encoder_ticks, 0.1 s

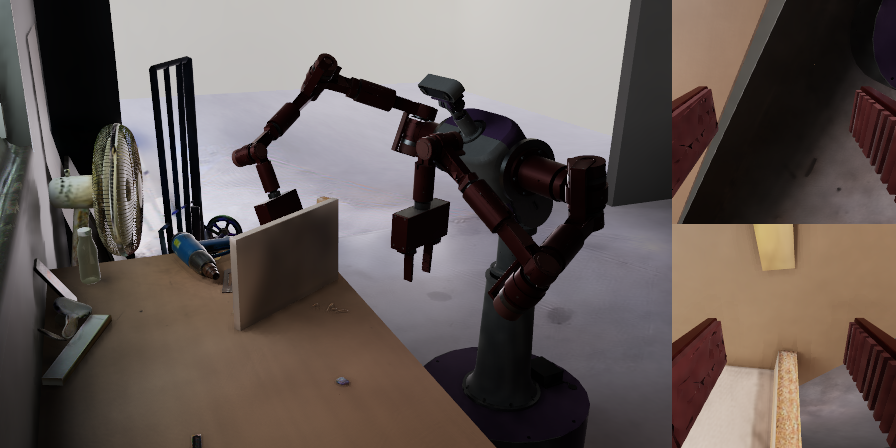R joints 60 78 -45 -62 152 69 80, 653 -193 70, -21 31 -93, -82 -58 -1, 53. L joints -32 63 -36 -107 -91 121 -8, 537 280 164, 1 -3 -100, -94 -35 0, 61. Base. Camera 1378 1549 832, -42 -84 -34, -90 44 0
2732,2930,1540,1340,3783,2836,2955,53,1688,2766,1640,833,1009,3424,1953,61,0,0,2048

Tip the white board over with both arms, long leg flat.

2692,2861,1612,1352,3823,2886,2950,59,1642,2833,1676,876,996,3397,1911,60,0,0,2048
